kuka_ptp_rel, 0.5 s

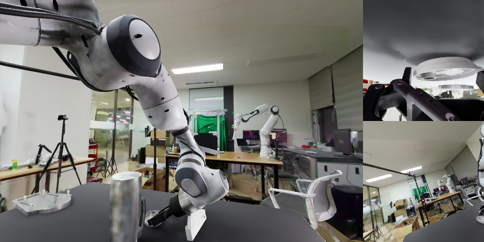R joints -11 67 -4 -84 69 113 -149, 632 19 19, 9 81 -58, -99 10 -1, 88. Camera 95 -324 366, 91 40 9, 40 -92 1

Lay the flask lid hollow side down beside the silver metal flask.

PTP_REL {A1 -0.01, A2 -2.12, A3 1.16, A4 -4.46, A5 3.54, A6 3.84, A7 -1.17}
GRIP(87.8)
